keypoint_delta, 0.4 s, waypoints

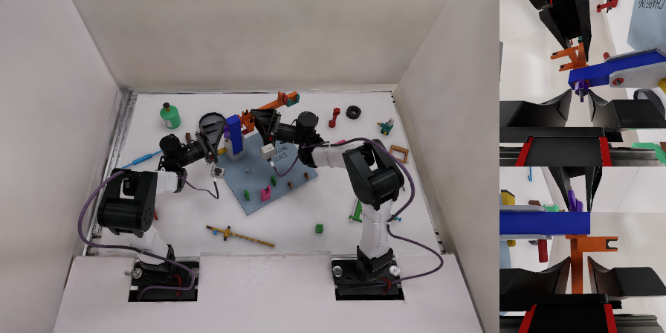R 4 750 620, -97 -1 25, 1 -100 -1, 35. L -97 748 575, 88 1 48, -12 97 21, 37. Camera 950, -1 87 50, 100 1 0

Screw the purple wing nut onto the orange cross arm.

R529501500502497505501506506 L468504482499505500500496500
